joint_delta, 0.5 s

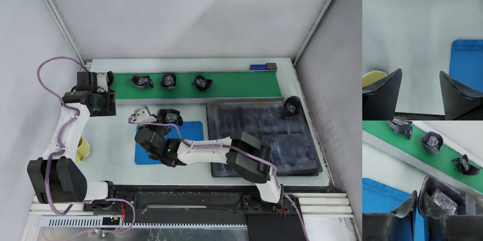R joints 72 116 78 14 61 -6, 293 119 165, 97 16 -20, 23 -87 44, 7. L joints 3 78 67 -47 -1 1, 315 326 174, 54 3 -84, 6 -100 0, 56. Camera -173 9 950, 50 2 -86, 1 -100 -2

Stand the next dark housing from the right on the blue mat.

R560610550486603562493 L500500500500500500501
